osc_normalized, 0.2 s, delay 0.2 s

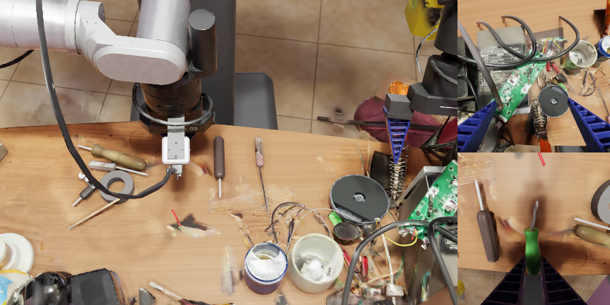R 195 -38 43, 0 0 -100, 1 -100 0, 21. L 337 336 197, 53 -8 -84, -15 -99 0, 103. Camera 650 36 753, -52 2 -86, 3 100 0

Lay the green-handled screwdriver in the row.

[0.002, 0.000, -0.030, 0.000, 0.000, 0.000, 1.00, 0.000, 0.000, 0.000, 0.000, 0.000, 0.000, -1.00]
